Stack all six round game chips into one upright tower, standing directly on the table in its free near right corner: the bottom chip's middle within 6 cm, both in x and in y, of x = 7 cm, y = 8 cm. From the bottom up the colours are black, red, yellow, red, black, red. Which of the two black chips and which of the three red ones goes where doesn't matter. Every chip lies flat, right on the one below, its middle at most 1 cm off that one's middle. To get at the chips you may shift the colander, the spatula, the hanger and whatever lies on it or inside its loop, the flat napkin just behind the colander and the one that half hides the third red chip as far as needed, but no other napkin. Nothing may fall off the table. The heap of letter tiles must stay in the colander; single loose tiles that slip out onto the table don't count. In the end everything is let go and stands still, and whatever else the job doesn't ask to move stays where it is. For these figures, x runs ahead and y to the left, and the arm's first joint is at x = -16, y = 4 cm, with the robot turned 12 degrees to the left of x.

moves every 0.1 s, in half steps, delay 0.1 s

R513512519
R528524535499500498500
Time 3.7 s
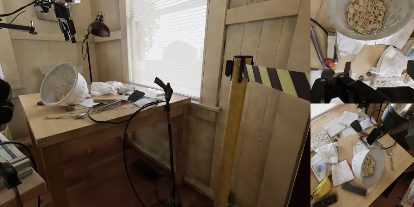C517 R388491477501597525431482571089e351398352

R553544568498500494500
R578560597497500492500
R596576620497500492500
R602586637495502493500
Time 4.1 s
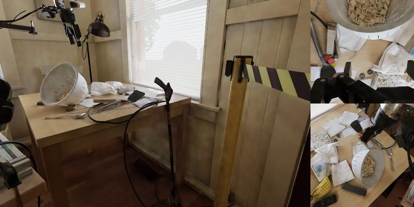C517 R394497483503597525430485570089e355398360

R602592643495502493500
R601594646495502493500
R598598643498502494460
R599598640498502494460
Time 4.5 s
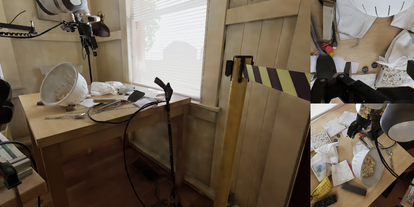C517 R407510500507597522429490570087e369402381

R599604636499502492460
R601606633499502492470
R595612629499502492481
R590616629498502490491
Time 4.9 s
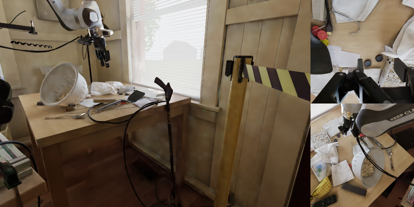C517 R421525516510597520429493570050e381414399

R588620627498502490500
R588622627498502488500
R588624623498502488500
R589626619498502488500
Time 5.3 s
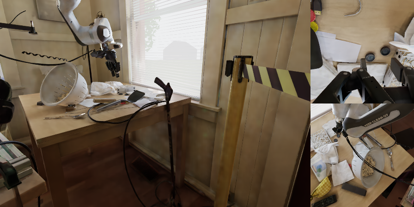C517 R432543531513597520429496570045e389432415

R578614601497502491500
R566600586497500492500
R548572561497500492500
R532546541498498494500
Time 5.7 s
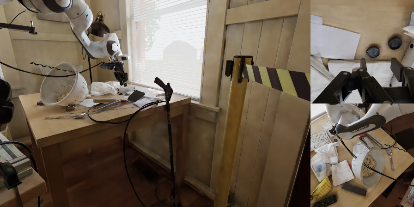C517 R441560543516597519430498571045e393453426

R520524525496498495500
R514510514496498495500
R512502508496496495500
R510500505496496495500
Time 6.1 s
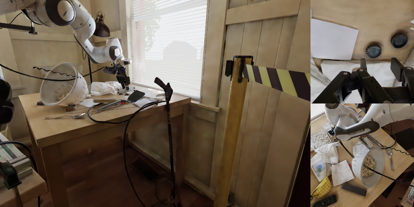C517 R443565547517597520430497571045e393463428

R509500501494496496500
R508500499494498496500
R508500499494498496500
R508500499494498496500
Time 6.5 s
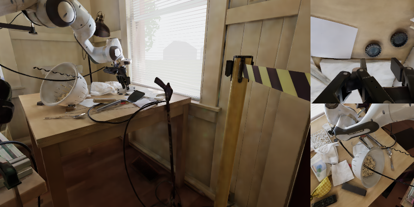C517 R444565547517597520430498571045e393464429

R506500500
R504502500
hold
hold
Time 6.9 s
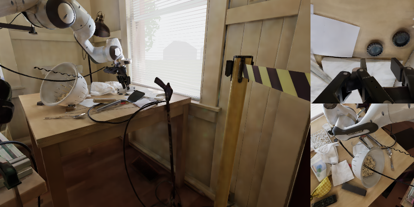C517 R444565547518597518429500571045e393465429

hold
hold
hold
hold
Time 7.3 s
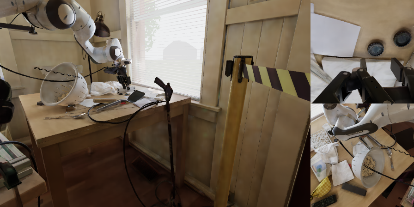C517 R445566547518597518429501571045e393466429

R500522500
R500546500
R503556501
R503558503
R503544508
R502530512
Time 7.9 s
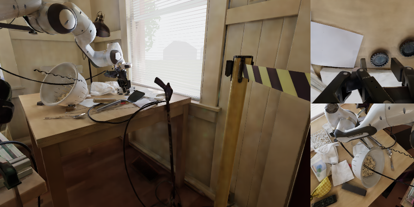C517 R444573546518597516429501571045e393470430

R503516514
R503510514
R504506511
R503508508
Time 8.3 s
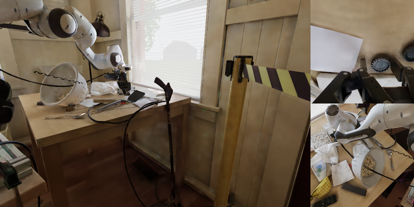C517 R445576547518597516429501571045e393474430

R502508506
R502508506
R502508506
R500508506
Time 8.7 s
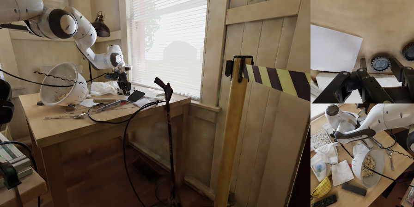C517 R445576547518597516429501571045e393474430

R500508504
R500508504
R499508503
R499508503
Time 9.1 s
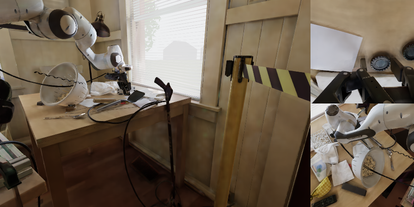C517 R445576547518597517429501571045e393475430

R499508503
R498506501
R498506501
R498506501
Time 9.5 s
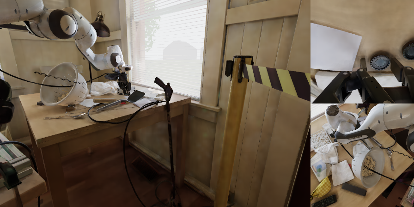C517 R445576548519597517429501570045e393475430

R498506501
R497506499
R497504499
R497500499
R497500499503500501470
R497500499501500502470
R499502496501500502473
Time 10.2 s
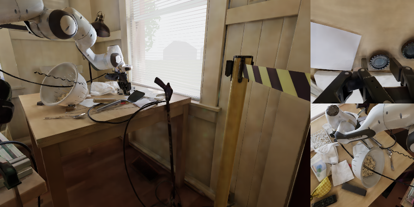C517 R445576548519597518429501570037e393475430

R499504492498500501484
R501504491498500501485
R501504491498500501485
R501504491498500501485
R501504491
R501504491
R501504491
R501504491
R501504491
R501504491
R501504491
R501504491
R501504491
R501504491
R501504491
R501504491
R499476492498490501490
R499448492498478501490
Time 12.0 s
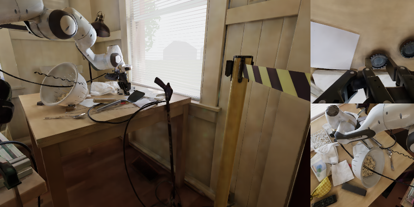C517 R445576549519596519428501570031e393474430

R493412464499460503490
R486378433500446504490
R473380380498436505490
R459394332495430504490
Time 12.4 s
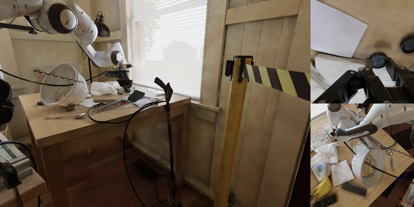C517 R447568548516596524417501555031e396466427

R442430287491424503490
R416488243481420505490
R398536218479416506490
R392556209479414506490
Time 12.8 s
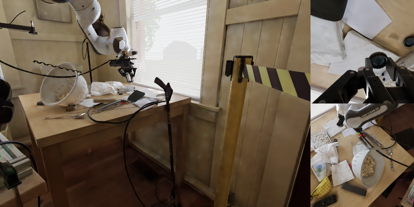C517 R453550534511594533403502526031e404443413

R392554214481414505490
R402530236486416503490
R423496268494420500490
R436474287499422496490
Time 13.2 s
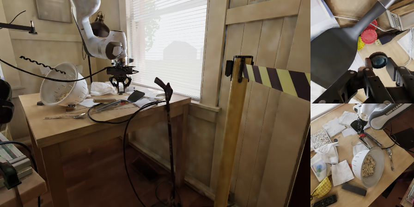C517 R444561497494596526401498484031e412430393

R436472298500422494490
R429478302499422492490
R420486306499422492490
R414492308497422492490
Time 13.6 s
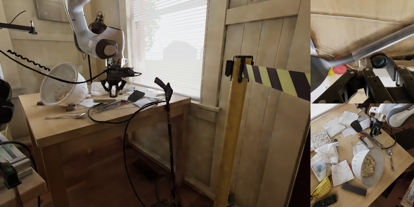C517 R437561470484596524414498448031e415423374

R400496315497422492490
R389500321495422491490
R375504331494426489490
R367506336492430490490
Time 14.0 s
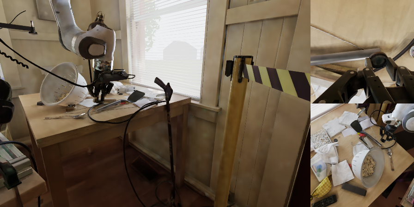C517 R424562448476595520439501421031e412417360

R366512341491452488490
R371516341491470488490
R395538362491484488490
R420558382490490489490
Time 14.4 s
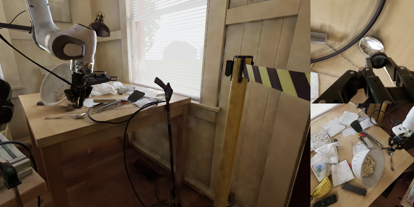C517 R405564430472595515458502409031e406412353

R455552419491494488490
R478534453492494490490
R497516474494494489490
R503508480494496489490
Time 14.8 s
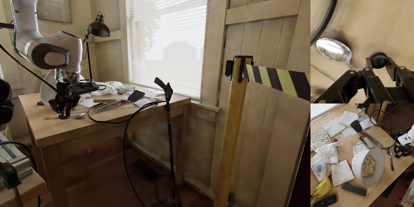C517 R396571420472595513460500409031e405412357

R506506481495496491490
R506506483495496491490e487492518
R505504485495498491490
R504502488497498492490
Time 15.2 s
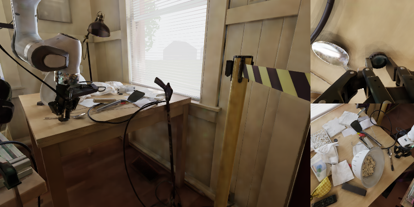C517 R397573419473596512461500408031e406412360

R501500491498500494490
R500500494
R498498494
R497498497
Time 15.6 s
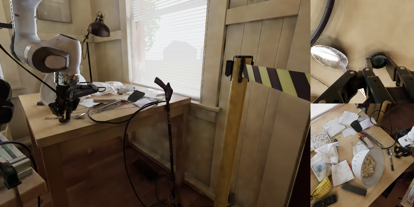C517 R397574418475596511461501408031e406413361

R497496497
R497496497
R499496496
R498496494
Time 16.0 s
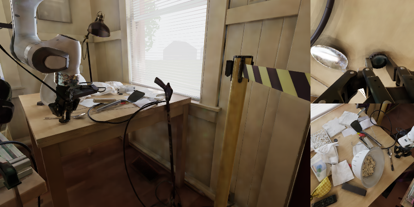C517 R397574418475596511461501408031e406413361

R498496494
R498496494
R500496494
R502496493
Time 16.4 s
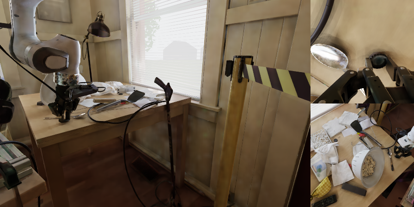C517 R397574418475596511461501408031e406413361

R501496491
R502496493
R500498494
hold
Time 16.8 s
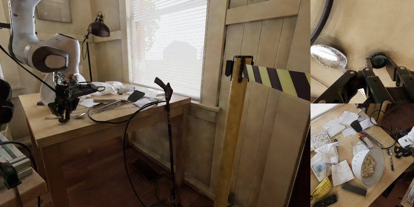C517 R397574418476596511461500408031e405412362

hold
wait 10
R498502505
R498504505
R498506505
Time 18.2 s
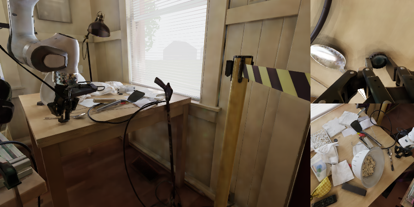C517 R397574417477597510461501408031e404412362

R498506505
R499508503
R501508502
R503508501
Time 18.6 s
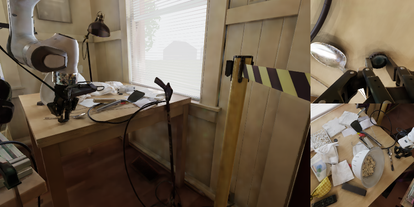C517 R396574418477597510462501408031e404412363

R503508501
R503506501
R501506504
R501506504501500502524
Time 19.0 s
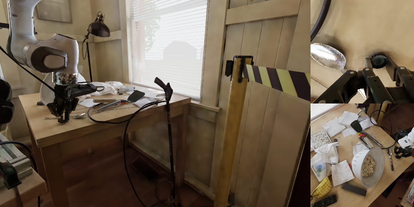C517 R397574417477597510461500408031e405412364

R501506504501500502524
R501504504501500502523
R501502504501500502514
R501502502500500500505
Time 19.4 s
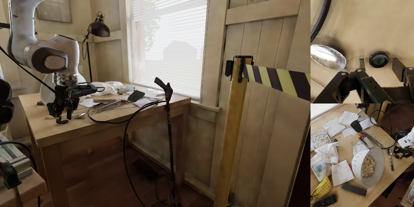C517 R397575418476597510461500408052e405412364

hold
hold
hold
hold
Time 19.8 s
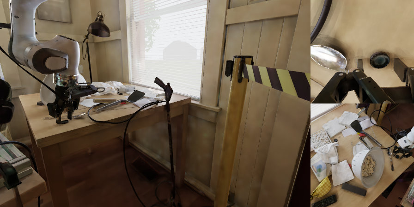C517 R397575418476597511461500408054e406413363

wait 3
R504480500497510499500
R505464502496522500500
R520440514493540498500
R533426513486552497500
R554434518482562496500
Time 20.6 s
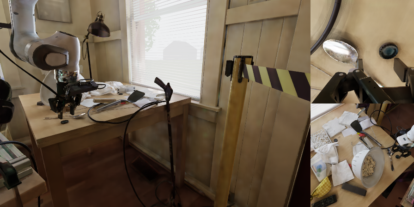C517 R398570424477596515450502414054e404411361

R569450526477568496500e439466503
R580470538478570498500e464482535
R587480555480572499500
R591486567480574499500
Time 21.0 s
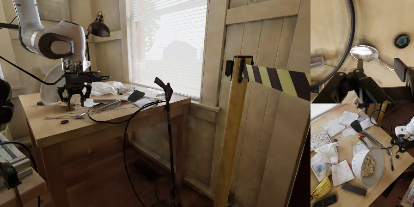C517 R408563430484597516423498436054e397407360

R589488574480574499500
R587488579480574499500
R585486579481574501500
R578486584482576503484
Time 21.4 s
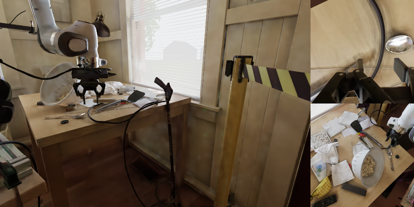C517 R422561442492599514405496470054e397408369

R573488588484576502484
R566492593484576504487
R561496595482574504500
R557500596483574506500
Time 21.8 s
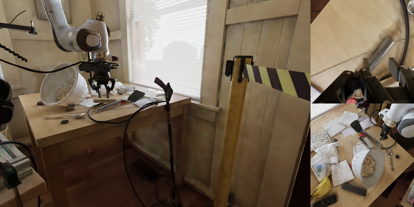C517 R433557456498599511400497509038e397410378

R557502596482574504500
R558506598482574504500
R558510598482576504500
R557520592485554506500
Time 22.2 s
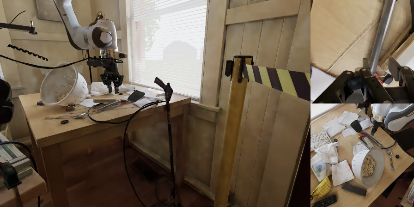C517 R441555471502600506411499546038e399415387

R557532585489532506500
R541542553491516505500
R526550524492508507500
R511546502492504507500
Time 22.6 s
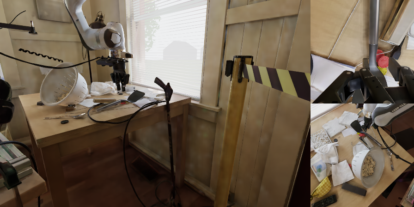C517 R448556484503600504421500561038e403422395

R504536492491502505500
R501524491491502505500
R498516490493502505500
R497512491493502505500
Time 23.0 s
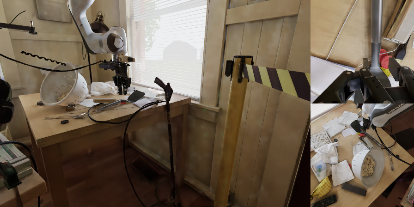C517 R450560485502600503421500562038e406426397

R496512489493500505500
R496512489493500505500
R496512489493500505500
R497510491493500505500
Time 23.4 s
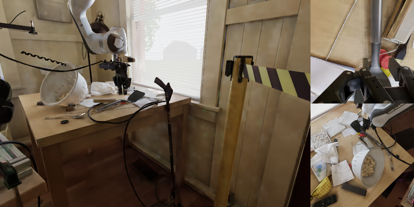C517 R450560485502600502421500562038e406426397

R498506494
R499504498
hold
hold
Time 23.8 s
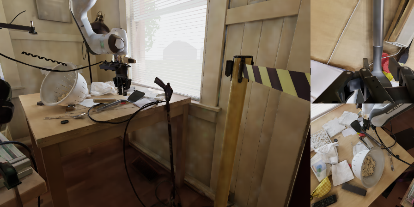C517 R450562484500600500422500562038e406427398

hold
hold
hold
hold
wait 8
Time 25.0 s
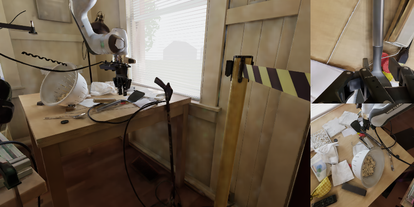C517 R450562484500600499421500562038e407428398

hold
R497502499
R497508499
R493530498500498500500
R489554498500494500500
R490564497
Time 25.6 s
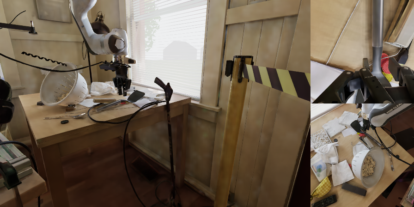C517 R449563484499600499421500562038e407428398

R496564501
R504552505504498494500
R512540508504498494500
R512528510504498494500
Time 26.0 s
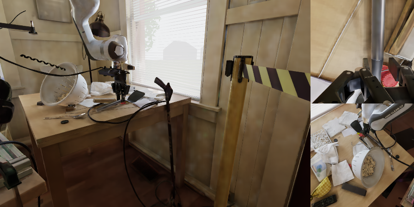C517 R446570483497600498420499560038e409431400

R514522510504498492500
R515518512504498492500
R515516512504498492500
R513514512504500494500
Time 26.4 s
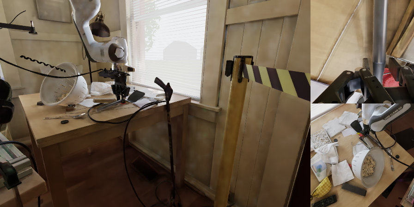C517 R446572482497600498420499560038e409433401

R512512510504500494500
R512512510504500494500
R512510510504500494500
R510510509504500494500
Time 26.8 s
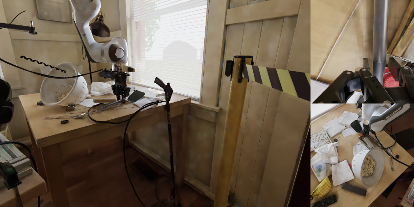C517 R447573483498600498420499560038e409433401

R507508506
R503504503
hold
hold
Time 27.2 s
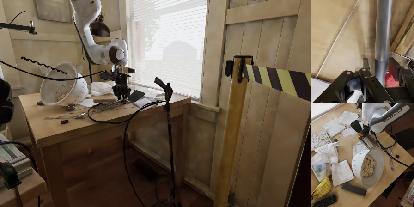C517 R448574484500600500419500559038e410434402

hold
hold
hold
hold
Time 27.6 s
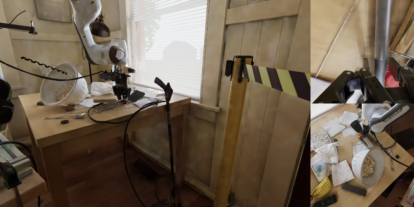C517 R448574484500600500420500560038e410434402

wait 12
R499498498498500501467
R499498498498500501467
R499498498498500501470
R499498498498500501481
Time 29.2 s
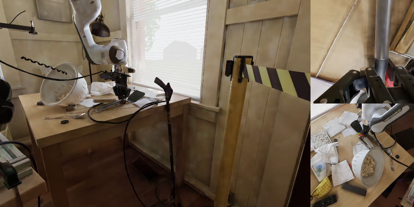C517 R448574484500600500420500560022e410434402

R497498499498500501486
R497498499498500501486
R499498498498500501486
R497498499
R497498499
hold
